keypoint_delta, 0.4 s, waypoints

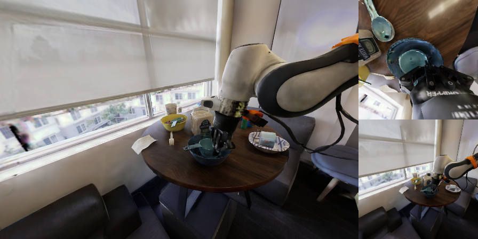R 118 295 369, -16 98 10, 23 14 -96, 5. Camera 348, -3 38 92, 100 7 0

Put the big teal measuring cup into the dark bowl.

R505500498502499497500498505
